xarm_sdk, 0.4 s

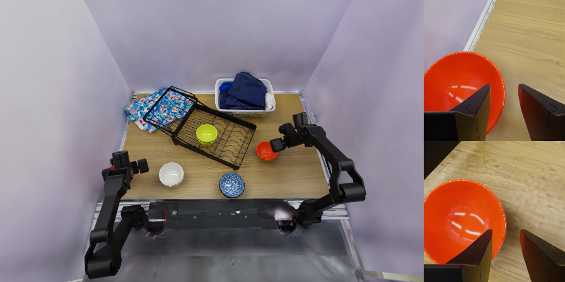R 347 -311 104, 31 24 -92, 35 -93 -12, 24. L 232 448 99, 56 33 -76, 36 -92 -14, 24. Camera -122 50 957, 50 -1 -87, -1 -100 1
right.set_servo_cartesian([346.6, -310.9, 103.6, -172.4, -21.5, 17.7])
right.set_gripper_position(233)
left.set_servo_cartesian([231.8, 447.5, 99.1, -169.5, -39.5, 14.3])
left.set_gripper_position(234)

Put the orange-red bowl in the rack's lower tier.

right.set_servo_cartesian([346.3, -309.2, 104.0, -172.4, -21.4, 17.9])
right.set_gripper_position(234)
left.set_servo_cartesian([232.8, 448.0, 93.0, -169.1, -39.6, 14.4])
left.set_gripper_position(240)
